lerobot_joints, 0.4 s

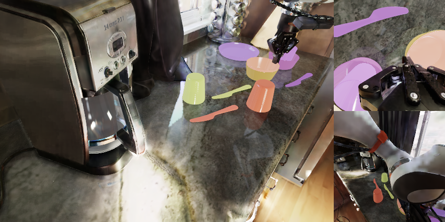R joints -32 16 -5 -118 7 134 -13, 476 -347 64, 3 5 -100, 50 87 6, 3. Camera 256 542 424, 52 -60 -60, -75 -67 1
{"j1.pos": -32.2, "j2.pos": 15.5, "j3.pos": -5.1, "j4.pos": -117.7, "j5.pos": 7.1, "j6.pos": 134.0, "j7.pos": -12.6, "grip.pos": 3}

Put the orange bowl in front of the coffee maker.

{"j1.pos": -32.2, "j2.pos": 14.8, "j3.pos": -5.2, "j4.pos": -117.2, "j5.pos": 6.8, "j6.pos": 132.2, "j7.pos": -12.5, "grip.pos": 0}
